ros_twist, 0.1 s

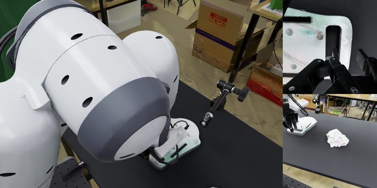R 412 112 46, 1 -1 -100, -99 -15 0, 35. Camera 114 -258 817, 41 60 -68, 83 -56 0

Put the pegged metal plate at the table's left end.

twist: {linear: {x: 0.000, y: -0.002, z: -0.003}, angular: {x: 0.00, y: 0.00, z: 0.00}}
gripper: {position: 0.035}
